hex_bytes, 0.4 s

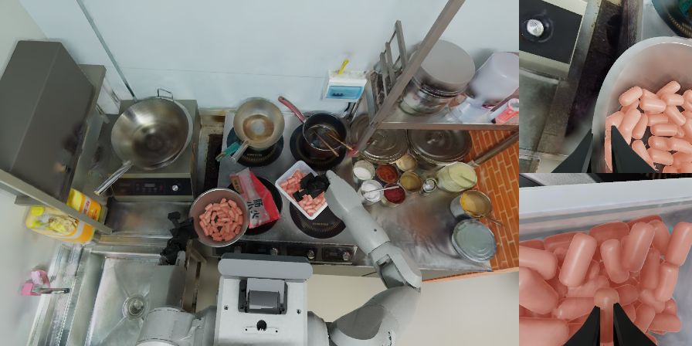R 222 1346 502, -32 94 14, -55 -31 77, 9. L -272 1311 345, 12 60 79, 93 -35 12, 13. Camera 1408, 2 92 40, 100 -2 0

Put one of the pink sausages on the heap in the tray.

7F78118017ED7F07F9B96800800800800800800E89
